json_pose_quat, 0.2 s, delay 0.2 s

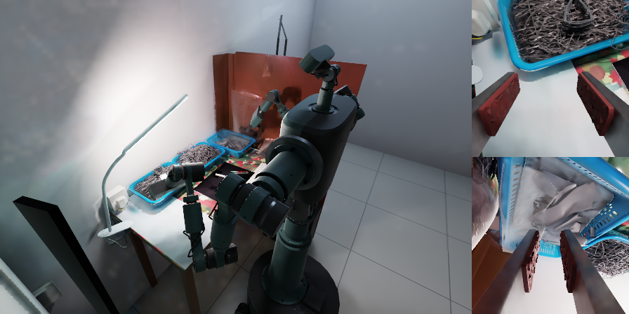R 528 -398 150, 48 23 -85, -44 90 0, 16. L 499 283 147, 61 -19 -77, -29 -96 0, 46. Camera -176 701 826, 48 -67 -56, -81 -59 0
{"right": {"position": [0.528, -0.398, 0.150], "rotation": [0.271, -0.215, 0.936, 0.060], "gripper": 0.016}, "left": {"position": [0.499, 0.283, 0.147], "rotation": [0.052, 0.929, -0.140, 0.339], "gripper": 0.046}}

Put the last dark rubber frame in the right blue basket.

{"done": true}
